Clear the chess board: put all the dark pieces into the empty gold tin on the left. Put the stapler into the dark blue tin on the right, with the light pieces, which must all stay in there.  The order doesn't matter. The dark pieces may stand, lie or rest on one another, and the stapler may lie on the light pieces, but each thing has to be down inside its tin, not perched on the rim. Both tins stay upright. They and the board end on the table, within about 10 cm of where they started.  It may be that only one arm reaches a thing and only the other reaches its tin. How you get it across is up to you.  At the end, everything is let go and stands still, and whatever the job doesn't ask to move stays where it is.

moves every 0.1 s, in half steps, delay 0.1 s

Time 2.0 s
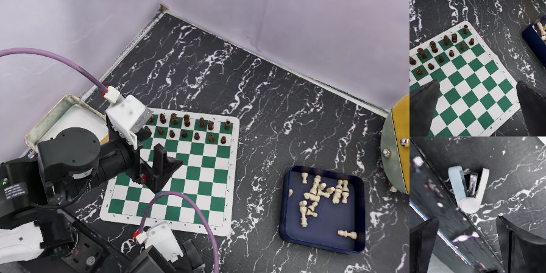C566 R484674241485595527587500550071 L477631303569540561571482432093

R495490510
R497490509
R499494506
hold
hold
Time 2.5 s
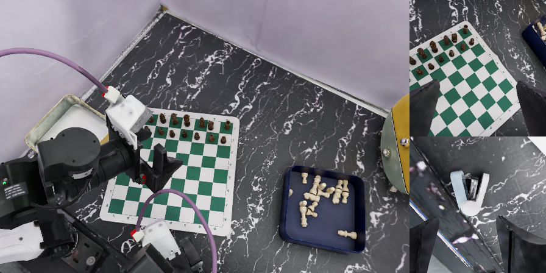C566 R482673242484595528586500550071 L477631303569540561571482432093

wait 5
R495500503502504503500
R489500509505506504500
R485516507506508506500
R483534506506508506500
R486556500503506505500
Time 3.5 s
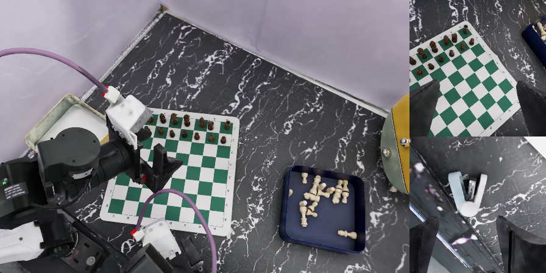C566 R482673243484594530587499549071 L477631303569540561571482432093

R497576492498506501500
R505576490497506499500
R505566490497506499500
R500544493
R497528495499504503500
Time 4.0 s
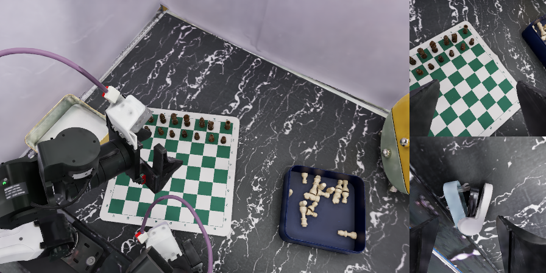C566 R483685242486595528588498548071 L477631303569540561571482432093

R497518495
R498514494
R500512493
R502512492
R502512492
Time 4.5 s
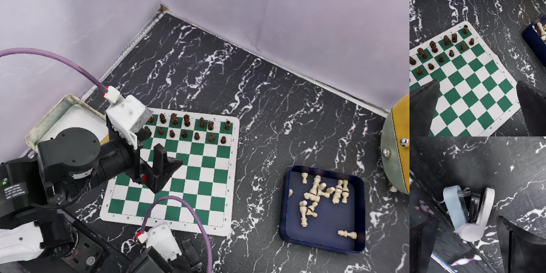C566 R482686242486595529588499548071 L477631303569540561571482432093

R502512492
R501508494
R501504497
hold
hold
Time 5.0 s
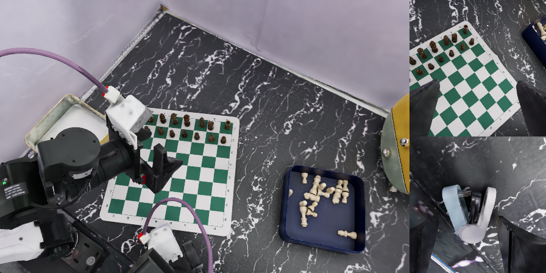C566 R482687241486595529588499547071 L477631303569540561571482432093

hold
hold
hold
R499500498500498500460
R499500498500498500460
R500500500500498500460
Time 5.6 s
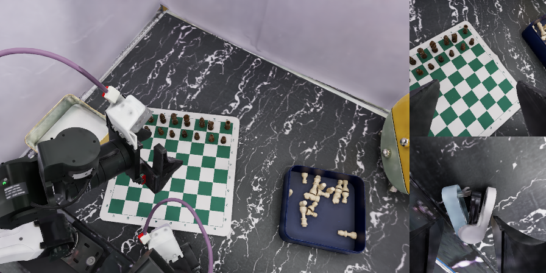C566 R482687241486595529588499547049 L477631303569540561571482432093

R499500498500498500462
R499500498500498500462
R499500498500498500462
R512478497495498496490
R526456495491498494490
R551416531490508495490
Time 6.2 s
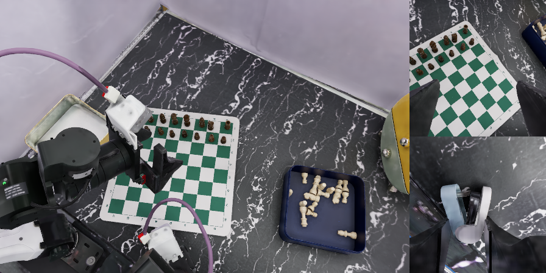C566 R483687241486595528588499547039 L477631303569540561571482432093

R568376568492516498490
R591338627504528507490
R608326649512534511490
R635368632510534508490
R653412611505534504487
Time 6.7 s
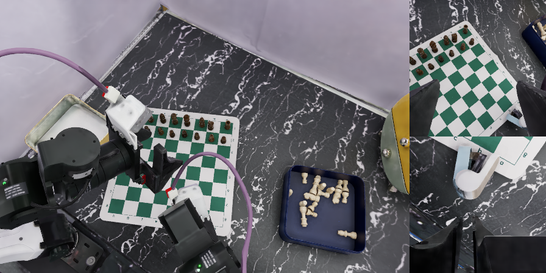C566 R496666261489594531595501531007 L477631303569540561571482432093

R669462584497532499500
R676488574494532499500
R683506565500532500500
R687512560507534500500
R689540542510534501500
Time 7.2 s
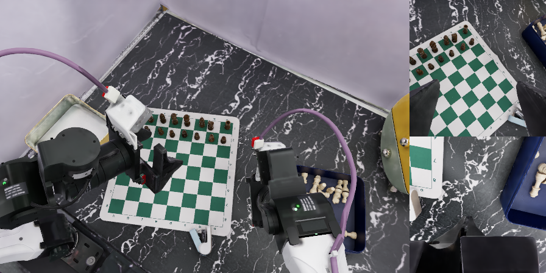C566 R535662278499594533600501501000 L477631303569540561571482432093

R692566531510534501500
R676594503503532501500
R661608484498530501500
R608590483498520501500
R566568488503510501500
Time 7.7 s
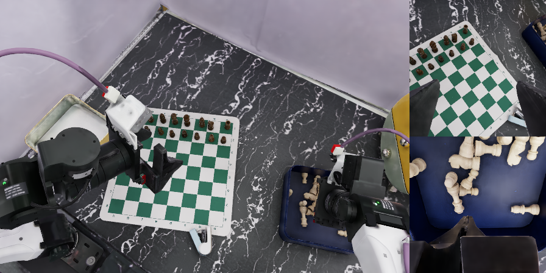C566 R566678277507595530597500477000 L477631303569540561571482432093

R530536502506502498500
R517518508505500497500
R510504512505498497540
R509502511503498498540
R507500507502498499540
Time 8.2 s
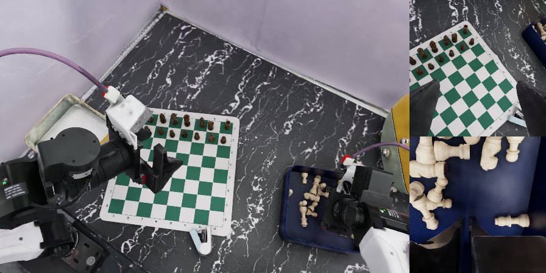C566 R571685275508595530597500474023 L477631303569540561571482432093

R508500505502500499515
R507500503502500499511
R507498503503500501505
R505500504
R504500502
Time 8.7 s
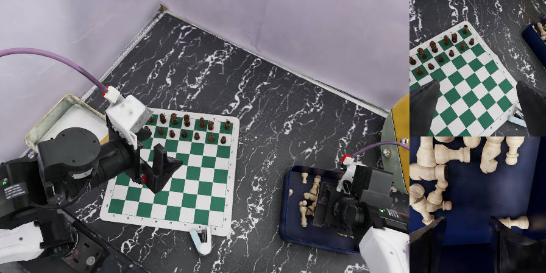C566 R572685276508595531597500475053 L477631303569540561571482432093

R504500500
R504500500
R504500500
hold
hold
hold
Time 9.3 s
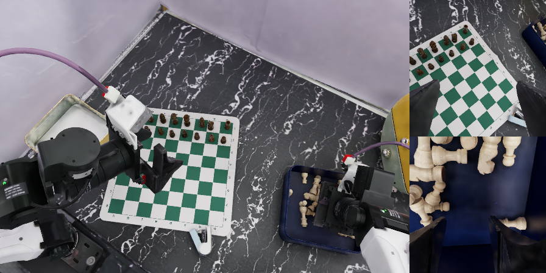C566 R572685276509595531597500474053 L477631303569540561571482432093

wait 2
R496480493496500500500
R492458484494500502500
R473420477494496502500
R456380476497494499500
R412352478505486497500
R373334480511478495500
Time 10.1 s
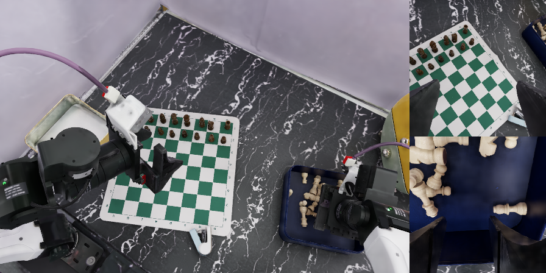C566 R570680272506596526597500475053 L477631303569540561571482432093

R337364472511472495509
R327404464507472496509
R330448458504474495513
R334478457502476496507
R333506458501476497507
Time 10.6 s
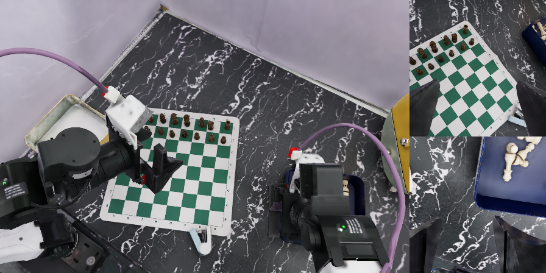C566 R534660270499594534600500502068 L477631303569540561571482432093

R330516465503474498500
R337532472505474497500
R340550477505474497500
R380560487502482496500
R415564493498490494500
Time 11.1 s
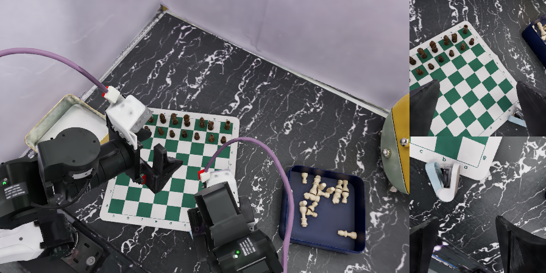C566 R500668262491594532596500527070 L477631303569540561571482432093

R457542499500498496500
R481520503502504499500
R492502503504504500500
R497498502504504500500
hold
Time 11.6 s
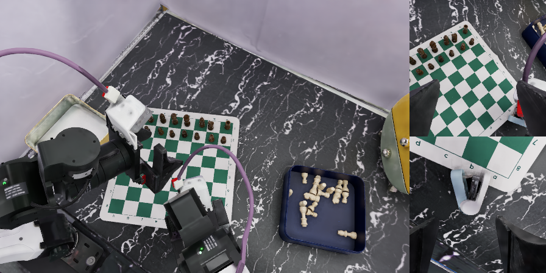C566 R495673262490595530595501530070 L477631303569540561571482432093

hold
R500498496
R501498494
R502498496
R501498497
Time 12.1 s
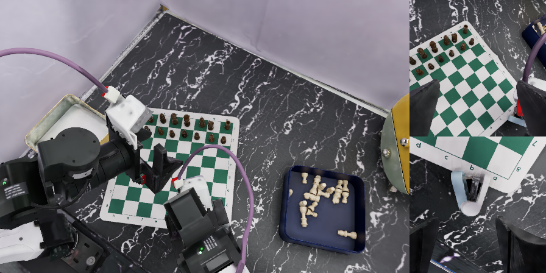C566 R495674263490595530596501529070 L477631303569540561571482432093

R499496498
R499494498
R500494500
R501494502
R501494502
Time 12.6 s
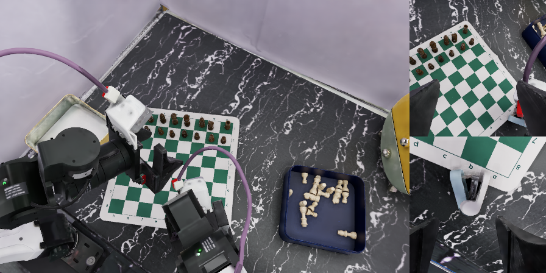C566 R495674262492595530596499528070 L477631303569540561571482432093

R497492507504506502500
R495492510507510503500
R491508513509514503500
R489524512509512503500
R491546504506510501500
R495560503503506501500
R498562501500504500500
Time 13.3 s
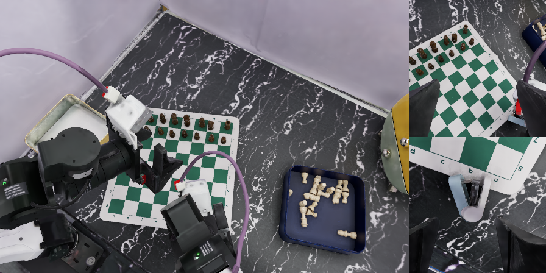C566 R494678262493594534598499522070 L477631303569540561571482432093

R502564499496502498500
R500552500
R497540499494500499500
R496528500
R497522499
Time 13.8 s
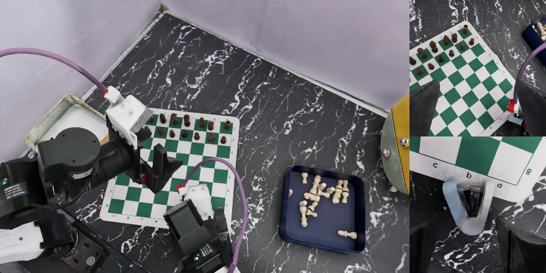C566 R494684262494594533598499521070 L477631303569540561571482432093

R499522498
R500522496
R500522496494500499500
R500522496494500499500
R500520496
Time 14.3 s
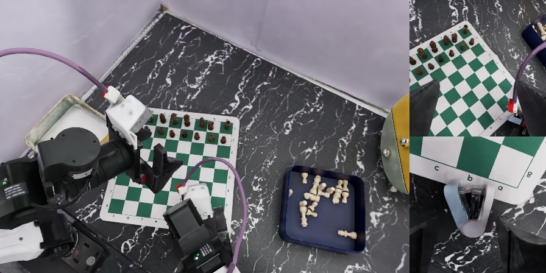C566 R494685262494594534598499521070 L477631303569540561571482432093

R500512496
R499504498
hold
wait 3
R499498503498500501492
R501498509500500500492
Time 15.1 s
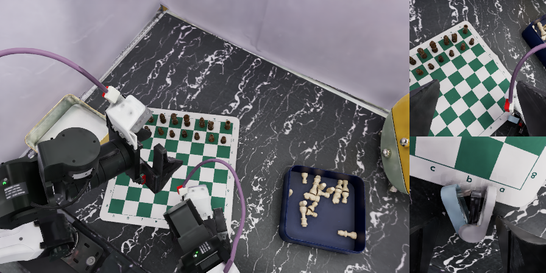C566 R494687262494595532598499521068 L477631303569540561571482432093

R501498509500500500460
R501498509500500500460
R498496508500498500460
R498494508500498500462
R498494508500498500462
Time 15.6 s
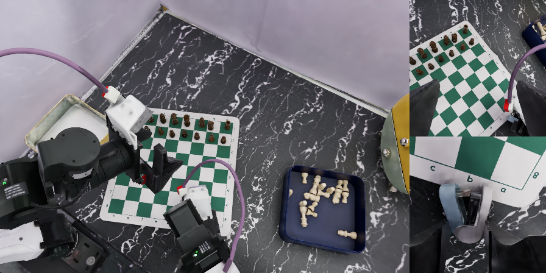C566 R494688261494595531598499521039 L477631303569540561571482432093

R498494508500498500462
R500480504
R503468498498498497490
R511438498498496497490
R516412499499494498490
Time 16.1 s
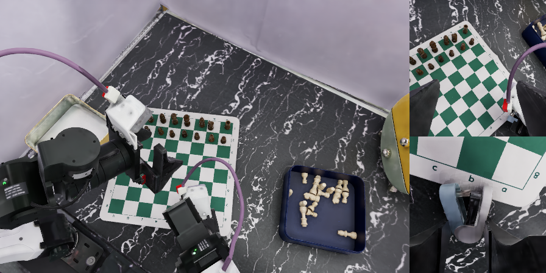C566 R494687261494595530598499521039 L477631303569540561571482432093

R530388509504496502490
R544372519509500506490
R549394516509502503490
R543426508507502500490
R527460494
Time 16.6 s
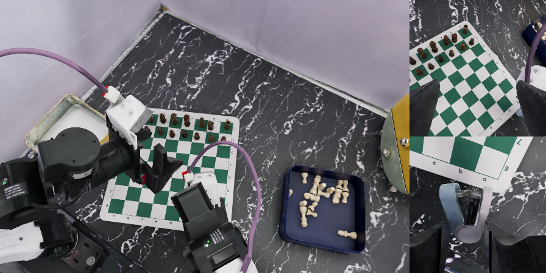C566 R498672265493595531598500521039 L477631303569540561571482432093

R517478489
R511476495
R509476499
R508476502506500501490
R508476502506500501490
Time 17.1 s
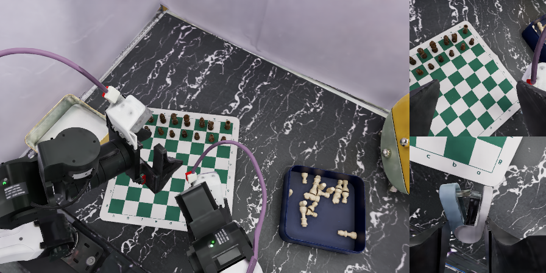C566 R500671264494596529598499521039 L477631303569540561571482432093

R507476503507500503490
R507478503507500503490
R502484503
hold
R499506498
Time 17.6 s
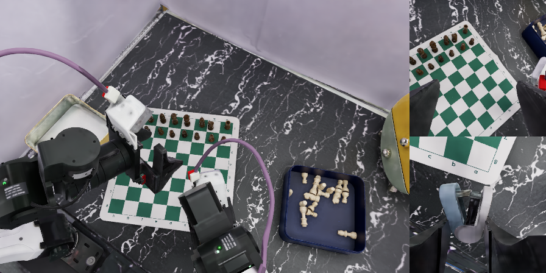C566 R501667264493594532598500521039 L477631303569540561571482432093

R499508498
R499508498
R499508498
R499508498
R500508500
R499508498
R500508500
R500508500
R510494501496500498490
R520480501493498497490
R556456531497506499490
R586434566501514502490
R630442587507524503490
R657464589506528501490
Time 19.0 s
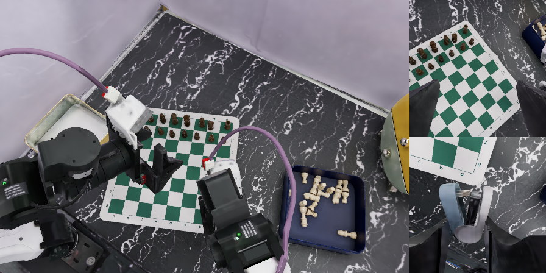C566 R512659273494594535599501514039 L477631303569540561571482432093

R677504567503528501490
R682528556503528501490
R686560537504528500490
R687582527506528498490
R671606499502526499490
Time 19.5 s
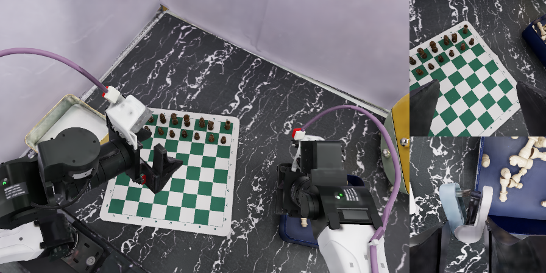C566 R551665282504593536599501487039 L477631303569540561571482432093

R654618481497524499490
R603602479498516501490
R561580487498508501490
R524548501
R507528507503496498490
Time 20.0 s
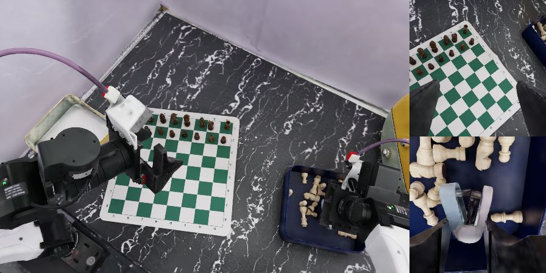C566 R573683276508595529596500473039 L477631303569540561571482432093

R500516507503496498515
R498512504502498499515
R497510502502498499515
R496510500
R494510499
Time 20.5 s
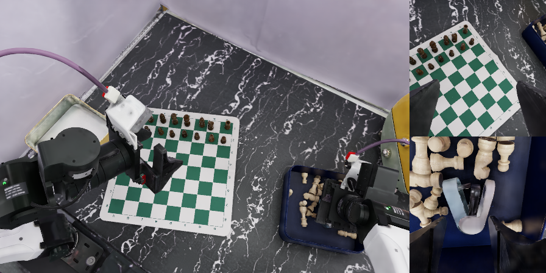C566 R574684277509594532596500474052 L477631303569540561571482432093

R493508497
R496508498
R498506497
hold
hold
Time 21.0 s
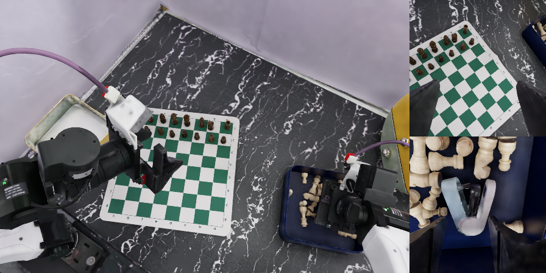C566 R573685277509594532597500474052 L477631303569540561571482432093

hold
R497488495496500500500
R495474489494500502500
R494444487494500502500
R495414492
R501382497502498499500
R503362493506496498500
R509354466506496498509
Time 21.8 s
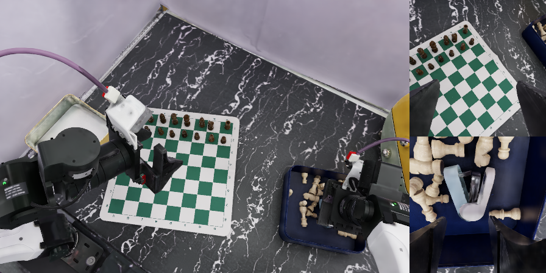C566 R573677275507596527597500475052 L477631303569540561571482432093

R513354439507496500509
R522370424507500500513
R532384420508502502508
R525420439504502500507
R517450456502502499500
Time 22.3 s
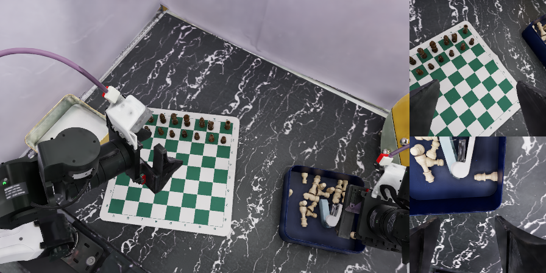C566 R578658265508595531597500474068 L477631303569540561571482432093

R504470476
R500476486
R501476487
R501476490
R501476490
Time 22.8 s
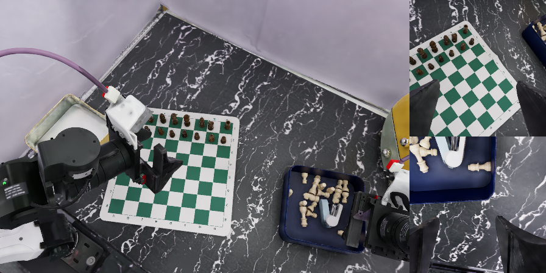C566 R578657263508595530597500475069 L477631303569540561571482432093

R501476490
R501480494
R502486499
R500494504
R502498506
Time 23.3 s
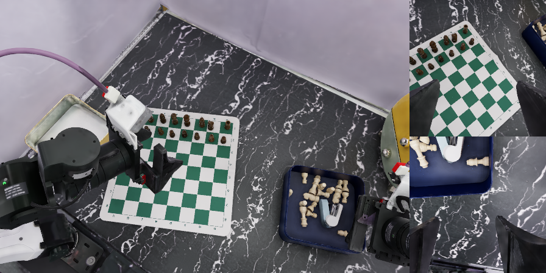C566 R578655261508595531597500474069 L477631303569540561571482432093

R502498506
R502498506
R502500506
R502502503
R502502503
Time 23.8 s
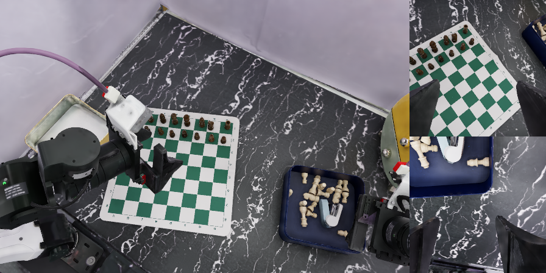C566 R578654261508595531597500474069 L477631303569540561571482432093

R501504502
R501504502
R501506502
R501504502
R501506502 L499500506497496499500
R501504502 L496502512494494502500
R501504502 L483534544484480508493
R501504502 L472564575476466515493
L447594610469448522462
L432610623464440526467
L409620621460434530460
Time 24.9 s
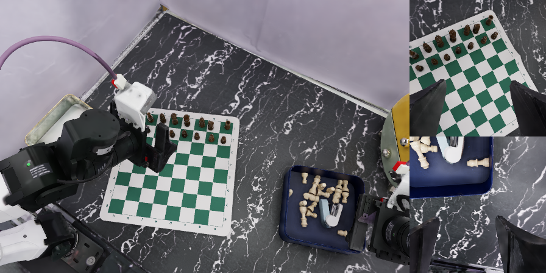C566 R578654262508595531597500474069 L471646317548557567586485451055

L396620615458432532470
L389602605462432529476
L385584598468434528491
L402558573477446524500
L419542552483458518500
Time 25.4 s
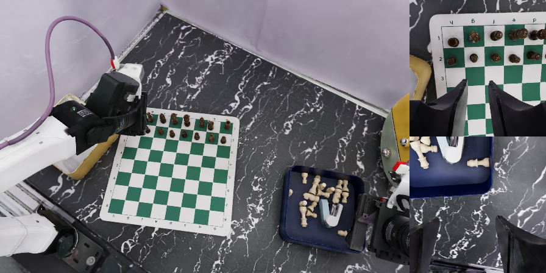C566 R578654262508595531597500474069 L451669337508580559600496492025

L450526523489476512500
L471516507493486507500
L484506501496492505500
L487500501499492503500
L487500501499492503500
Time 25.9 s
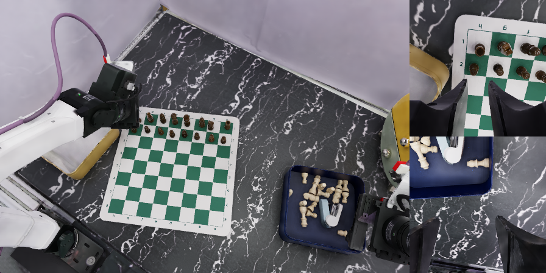C566 R578654262508595531597500474069 L447673339501583556600500499025

L487500501499492503500
L487500501498492504500
L487500501498494504500
L487500501498494504500
L491498504499494503500
L493496504
L499496506
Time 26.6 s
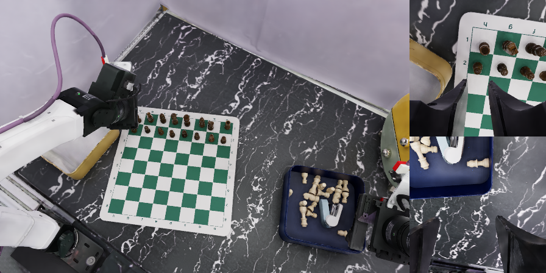C566 R578654262508595531597500474069 L445673338498584554600501502025

L499496503
hold
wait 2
L505508508503502498500
L509516518509502496500
L507538515508502497500
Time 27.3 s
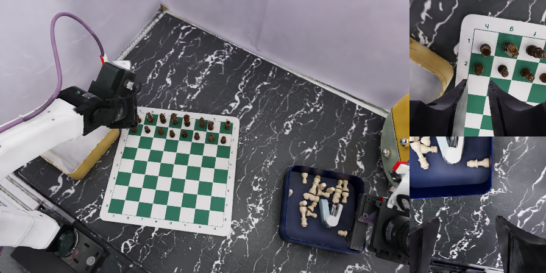C566 R578654262508595531597500474069 L445673339498583555600501503025

L503556508503502498500
L497568495
L495564492497502502500
L497544495
L502528499
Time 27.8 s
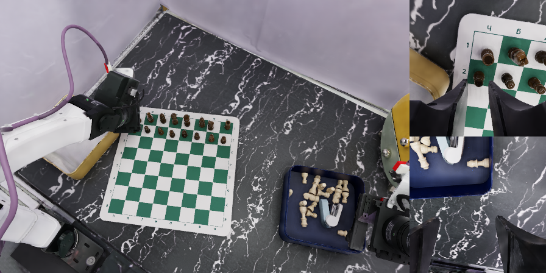C566 R578654262508595531597500474069 L445681340497584554600501504025

L502518499
L500514496
L498516494
L497516492
L497512492
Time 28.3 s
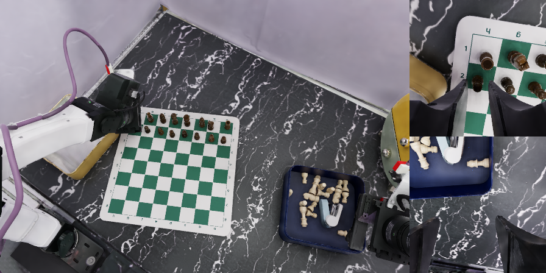C566 R578654262508595531597500474069 L445683340497583556600501504025

L501506497
hold
hold
hold
hold
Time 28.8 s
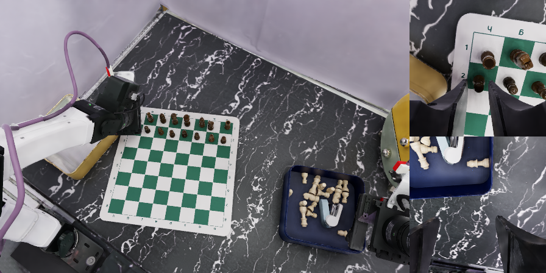C566 R578654262508595531597500474069 L445684340497583556600501503025

hold
L501502497497500499475
L501502497497500499475
L501502497497500499485
L501502497497500499491
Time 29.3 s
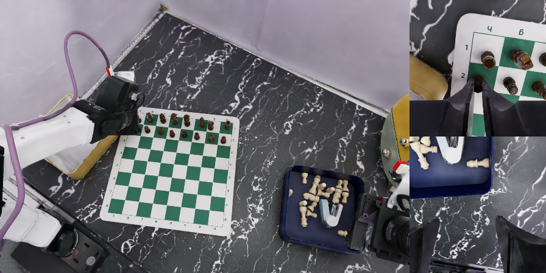C566 R578654262508595531597500474069 L445684340497583556600501503010

L501502497498500501491
L501502497498500501491
L495486489492500503491
L491472479489500505491
L495432482489508505491
L503392491497514502491
L505354516506532494491
L500336533511548488491
